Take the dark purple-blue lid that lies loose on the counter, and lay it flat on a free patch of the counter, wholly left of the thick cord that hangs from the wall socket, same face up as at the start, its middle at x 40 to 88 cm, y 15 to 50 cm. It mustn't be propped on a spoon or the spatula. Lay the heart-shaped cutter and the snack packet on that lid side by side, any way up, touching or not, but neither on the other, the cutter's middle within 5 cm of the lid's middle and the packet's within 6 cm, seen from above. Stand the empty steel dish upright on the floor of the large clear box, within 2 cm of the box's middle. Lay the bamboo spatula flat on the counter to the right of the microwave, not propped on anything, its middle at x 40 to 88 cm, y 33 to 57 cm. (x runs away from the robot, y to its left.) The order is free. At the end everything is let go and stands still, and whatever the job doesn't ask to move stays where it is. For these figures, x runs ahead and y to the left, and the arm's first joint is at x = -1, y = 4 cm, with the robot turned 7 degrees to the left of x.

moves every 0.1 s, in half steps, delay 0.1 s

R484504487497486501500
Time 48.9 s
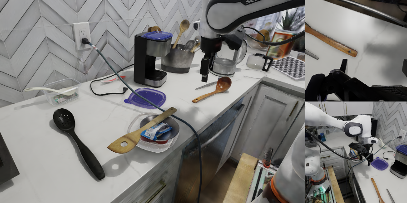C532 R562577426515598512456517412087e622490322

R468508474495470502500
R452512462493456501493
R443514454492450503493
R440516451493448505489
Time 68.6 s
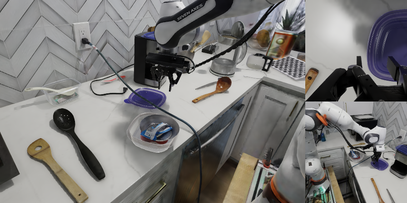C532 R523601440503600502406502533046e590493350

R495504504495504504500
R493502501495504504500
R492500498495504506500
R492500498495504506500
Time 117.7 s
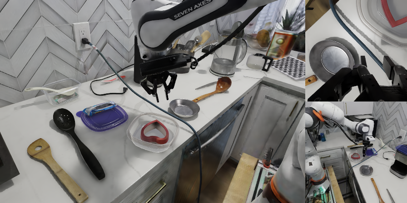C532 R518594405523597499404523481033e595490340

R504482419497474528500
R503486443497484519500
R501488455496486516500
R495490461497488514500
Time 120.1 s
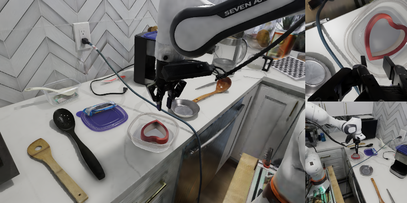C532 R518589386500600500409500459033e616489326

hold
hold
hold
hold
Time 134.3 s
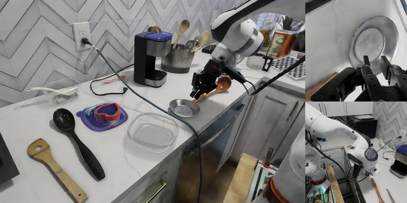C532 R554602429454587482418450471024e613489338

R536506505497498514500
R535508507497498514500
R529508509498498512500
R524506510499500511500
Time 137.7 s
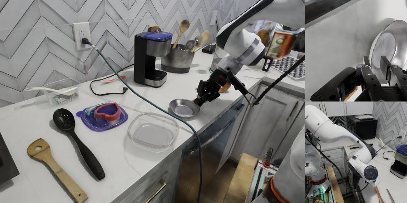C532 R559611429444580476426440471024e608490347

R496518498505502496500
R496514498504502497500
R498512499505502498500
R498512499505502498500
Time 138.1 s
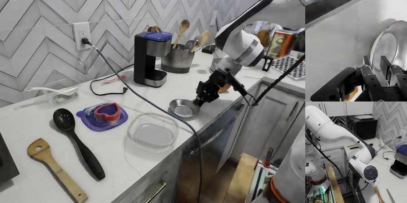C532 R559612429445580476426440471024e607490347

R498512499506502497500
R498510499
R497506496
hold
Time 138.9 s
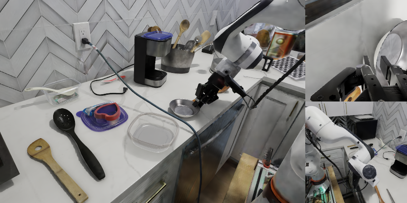C532 R558614429446581479424442470024e607490347

R501496498
hold
hold
hold
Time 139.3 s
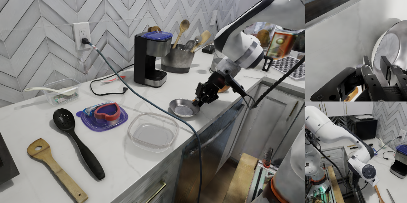C532 R558614429445581479425441470024e608490346

hold
R502502501498502499477
R502500501498502499477
R502500501498502499481
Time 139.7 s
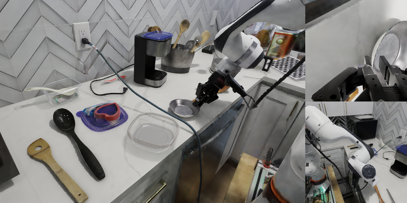C532 R558614429445581479425441470015e608490346

R502500501498500499490
hold
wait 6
R502474501
R502448501
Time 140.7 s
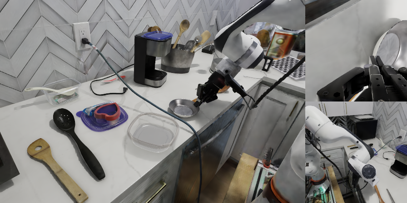C532 R558613429445581479424441471004e609490346

R496410491501498498497
R488378480502498496497
R466366448502496496498
R447368420504496497498
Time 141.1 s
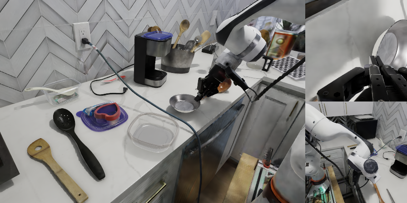C532 R557604429447582479423443471003e612490341

R439404405504496497498
R441440397503496495498
R446470395503498495498
R467488424
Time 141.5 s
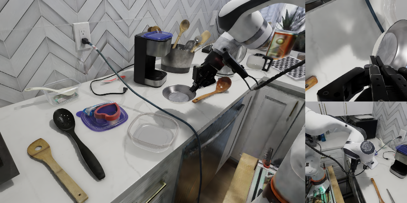C532 R547590419449583478423445469003e621490329

R466498431505500496498
R463504433505500496498
R452506423507500495498
R460504439506500497498
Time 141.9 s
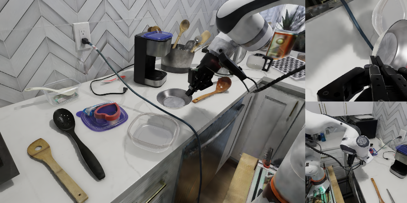C532 R541589408451584478422446469003e624491323

R454502436506500497498
R452502432505500498498
R446502427505500498498
R454502438
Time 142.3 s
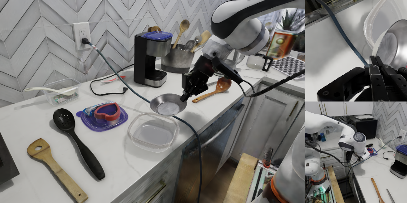C532 R535590400454586478420449467003e626492319

R457500444
R462498451505502503498
R464498457
R466498457
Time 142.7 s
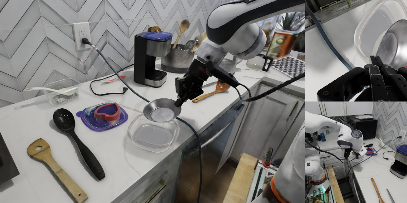C532 R530591392456588479420452466003e627492317

R469496464
R475496469
R478496473
R480498474501502503498
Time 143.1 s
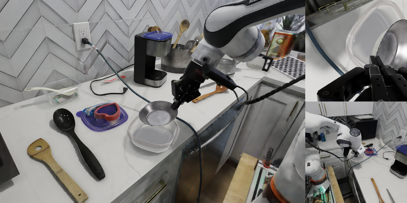C532 R526591388457588480419452465003e628493316

R478498473
R478498473
R480496478
R484496483
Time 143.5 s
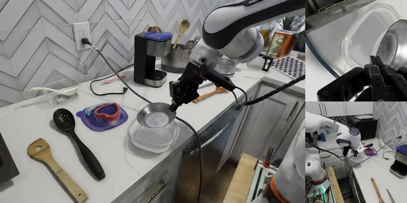C532 R525592386458588479419453465003e628493316

R489496487
R489496490502502505498
R489496490502502505498
R492498489
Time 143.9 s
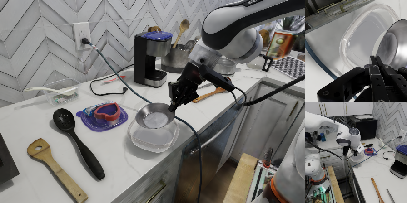C532 R524591385457588480419453466003e628493316

R495498493
R500498496
hold
hold
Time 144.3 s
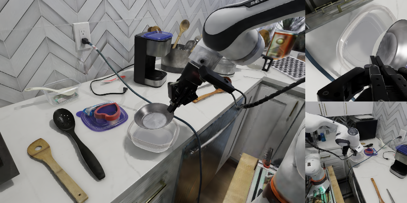C532 R523591384456587480420451466003e629493315

hold
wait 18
R497520501
R496544500500502500498
R495560497
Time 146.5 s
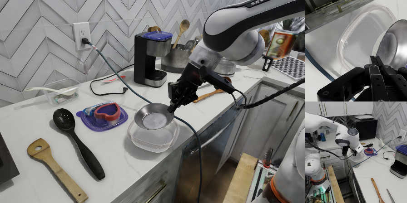C532 R523592384456587481419451466003e629493315

R497568494
R497562492
R497542492
R497532492
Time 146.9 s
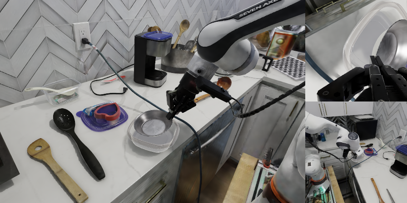C532 R523600385456588481418452468003e625492319

R497526492
R498526490
R498522490
R500522491
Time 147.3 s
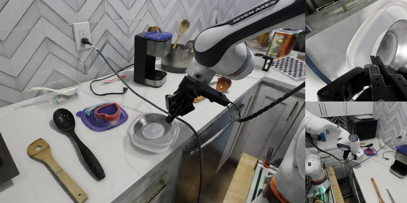C532 R523604385456588481418452468003e623491321

R500522491
R500518491
R500518491
R498518490
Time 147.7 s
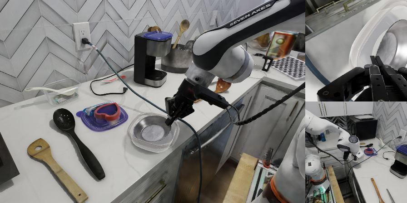C532 R523606385456588481418452468003e622490322

R498514490
R500510491
R500506491
R500504491
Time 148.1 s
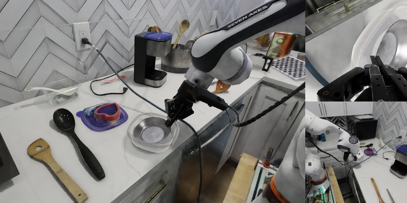C532 R523608385456588481418452468003e621490323

R500504491
R500504491
R500504491
R501502494
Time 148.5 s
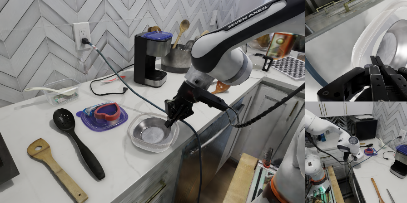C532 R522608384456588481419452467003e621490323

hold
hold
hold
hold
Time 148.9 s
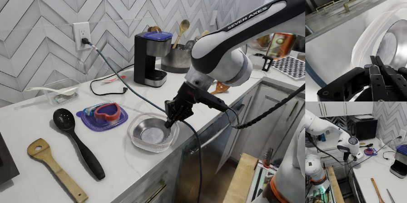C532 R522608384456587481419452466003e622490324

hold
hold
hold
hold
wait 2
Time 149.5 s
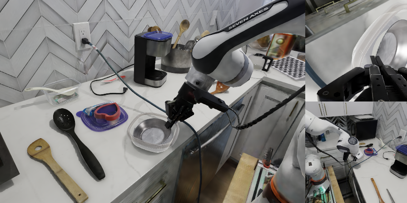C532 R523608383455587481419451466003e622490323

hold
R499498502500502500514
R499496502500502500510
R499496502500502500507
hold
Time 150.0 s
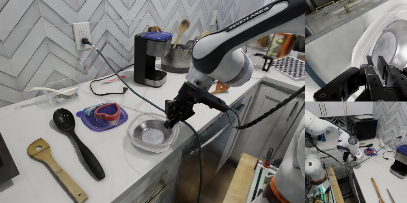C532 R523608384455587481419451466015e622490323

R500478500
R500458500
R498442499505500487510
R501432498509500473510
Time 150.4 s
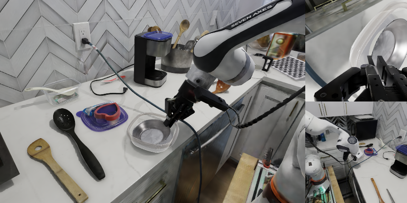C532 R522605384454587482420451467014e623491322

R502430496514500460517
R505434498516500452509
R506438501518500448516
R508442506518502444509
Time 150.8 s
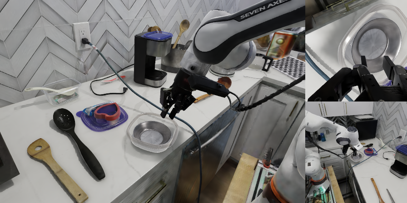C532 R521595382467594488414465463034e625492315

R509442509518502444516
R507442513519504442510
R506462514511504456507
R502482517507504470500
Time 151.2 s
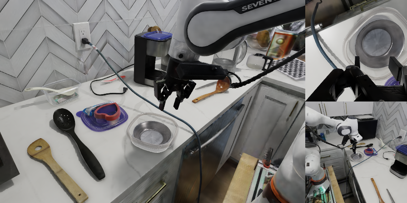C532 R521586381489599498409489461051e621492311

R506498519501502480500
R510506519499502484500
R511506517498502486500
R511502514498502486500
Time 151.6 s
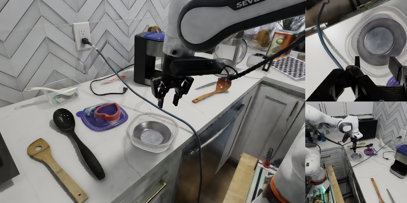C532 R520584382495600500408495461051e618492312

R505500512498502490500
R501500507499500493500
hold
hold
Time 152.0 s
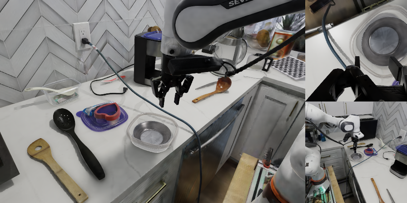C532 R521584383500600500408500462051e616491314

hold
hold
hold
hold
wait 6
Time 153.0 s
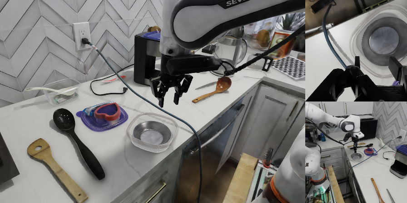C532 R521584383501600500408501462051e615491314

hold
R504504497
R503504499
hold
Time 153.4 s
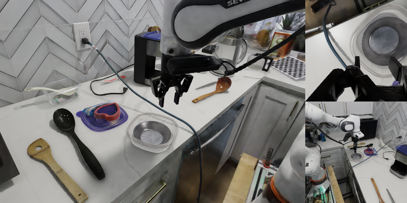C532 R521584383501600500408501462051e615491314

hold
hold
hold
hold
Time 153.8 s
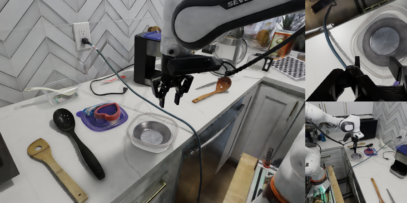C532 R522585383501600500408501462051e615491314

hold
hold
hold
hold
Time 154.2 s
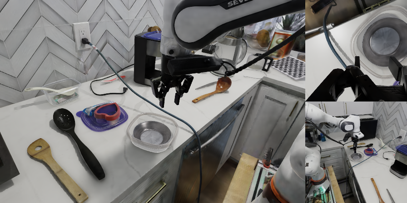C532 R522585383501600500408501462051e615491314

hold
hold
hold
hold
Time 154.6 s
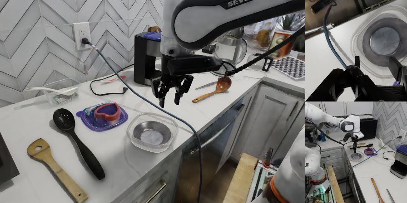C532 R522585383501600500408501462051e615491314

done
